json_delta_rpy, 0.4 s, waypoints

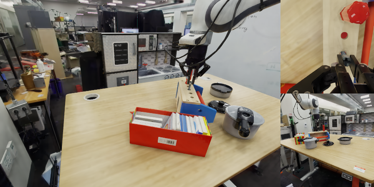R 642 125 162, 1 -1 -100, -66 -75 0, 18. Camera 249 639 392, 77 -46 -45, -51 -86 2

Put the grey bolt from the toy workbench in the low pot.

{"arm": {"position": {"x": -4.3, "y": 2.3, "z": 41.0}, "rotation": {"roll": 0.4, "pitch": 0.9, "yaw": 0.3}, "grip": 0.00}}
